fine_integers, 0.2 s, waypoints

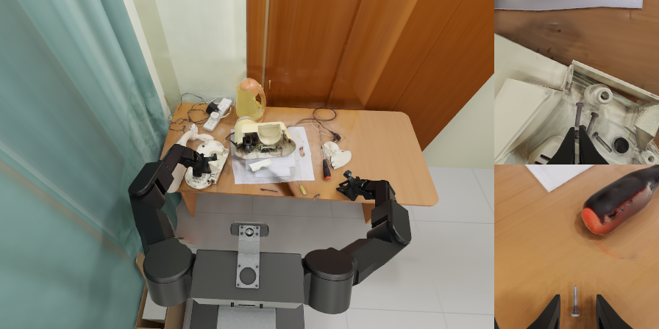R 506 -420 21, 43 57 -70, 81 -59 1, 26. L 554 216 42, 9 -46 -88, -98 -18 -1, 3. Camera -139 -5 1194, 54 3 -84, 4 -100 0
50563,-41957,2078,-23366,-11867,-9834,2615,55379,21554,4209,21405,-17804,5427,295

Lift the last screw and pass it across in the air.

50290,-41906,1735,-23398,-11852,-9702,2612,55373,21564,4226,21401,-17808,5431,0
